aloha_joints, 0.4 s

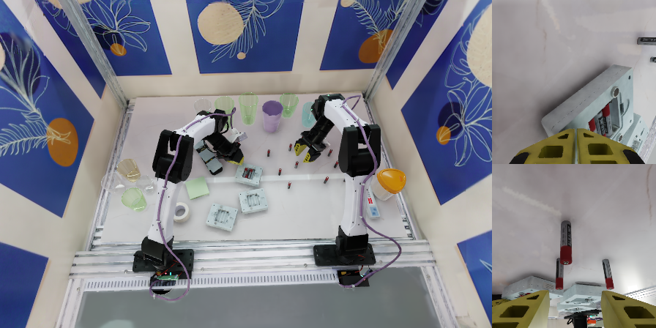R joints 5 127 105 -85 -26 59, 357 -200 81, -30 41 -86, -84 -54 3, 34. L joints -21 136 106 -63 43 13, 367 39 39, -29 -61 -74, -42 -62 67, 0. Camera -203 24 971, 52 -1 -86, -3 -100 -1
[-0.370, 2.381, 1.850, -1.102, 0.744, 0.231, 0.00, 0.085, 2.225, 1.838, -1.475, -0.450, 1.036, 0.37]

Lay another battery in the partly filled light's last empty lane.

[-0.370, 2.390, 1.846, -1.110, 0.706, 0.226, 0.00, 0.101, 2.235, 1.751, -1.343, -0.454, 1.064, 0.37]
